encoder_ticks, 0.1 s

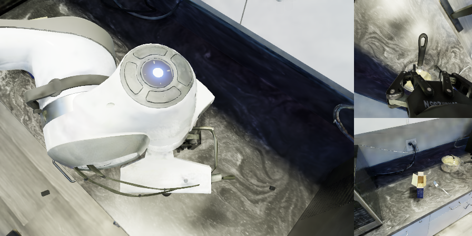R joints -13 38 -12 -86 20 126 -74, 686 -240 164, 11 12 -99, -64 77 2, 60. Camera 534 -402 722, 36 29 -89, 65 -76 1
1904,2479,1915,1068,2275,3476,1207,60

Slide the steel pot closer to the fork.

1903,2536,1929,1082,2286,3534,1199,60
